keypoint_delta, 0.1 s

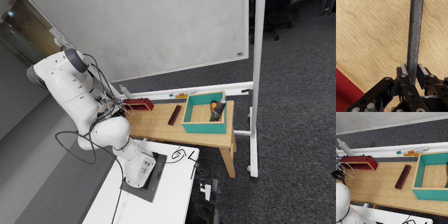R -741 683 734, 4 100 2, -87 4 -48, 20. Camera 700, -31 69 65, 91 41 0

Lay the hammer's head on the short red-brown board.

R476452502538486513575495532
